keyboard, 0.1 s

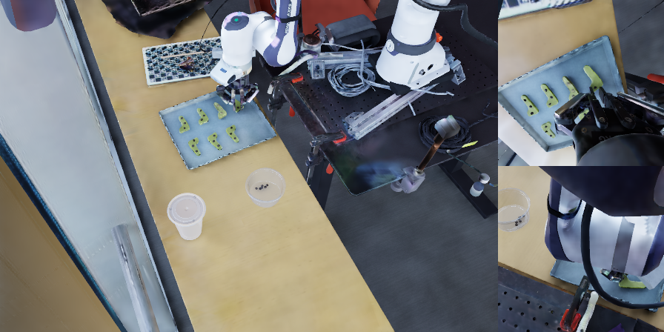R -35 1214 1100, 1 100 0, 100 -1 6, 19. Camera 1241, 0 82 58, 100 0 0

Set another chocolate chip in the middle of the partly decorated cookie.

> r10 s4 e1 x1
